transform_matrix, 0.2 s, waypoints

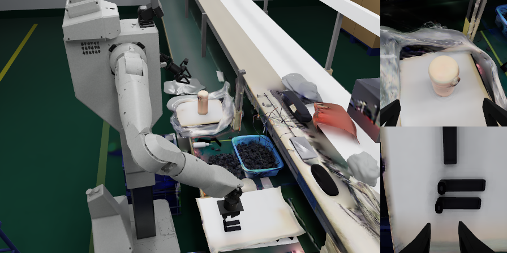R 340 -538 116, 1 19 -98, 100 -5 1, 30. L 397 464 290, 76 -27 -60, -34 -94 -1, 89. Base. Head -5 64. Camera -67 -1538 1329, 19 80 -56, 97 -23 0
right matrix: 0.045 0.999 0.015 0.340 0.981 -0.047 0.188 -0.538 0.188 0.006 -0.982 0.116; gripper: 0.030
left matrix: 0.559 -0.343 0.755 0.397 -0.209 -0.939 -0.272 0.464 0.803 -0.006 -0.596 0.290; gripper: 0.089
base: 0.000 0.000 0.000
head: -0.091 1.123

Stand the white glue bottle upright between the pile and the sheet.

right matrix: 0.054 0.999 0.008 0.339 0.979 -0.054 0.196 -0.539 0.196 -0.002 -0.981 0.140; gripper: 0.032
left matrix: 0.556 -0.338 0.760 0.397 -0.212 -0.941 -0.263 0.464 0.804 -0.015 -0.594 0.316; gripper: 0.090
base: 0.000 0.000 0.001
